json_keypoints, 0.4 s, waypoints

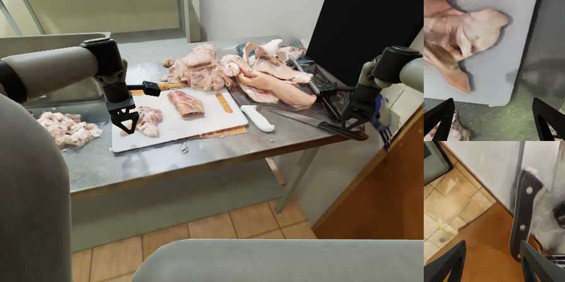R 547 -362 80, 1 0 -100, 89 -46 1, 54. L 525 299 91, 1 1 -100, -90 -44 -1, 77. Base. Camera 63 59 502, 69 -1 -73, 0 -100 2
{"right": {"points": [545.8, -361.5, 199.6, 513.9, -345.0, 79.3, 579.6, -378.7, 79.9]}, "left": {"points": [523.9, 298.6, 210.6, 481.2, 277.9, 90.1, 568.5, 320.7, 91.0]}, "base": [0.0, 0.0, 0.000]}

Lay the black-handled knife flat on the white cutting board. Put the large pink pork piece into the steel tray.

{"right": {"points": [545.8, -361.6, 199.6, 513.9, -345.0, 79.3, 579.6, -378.8, 79.9]}, "left": {"points": [523.7, 298.7, 210.6, 481.4, 278.0, 90.0, 568.3, 320.7, 91.1]}, "base": [18.0, 9.2, -0.025]}
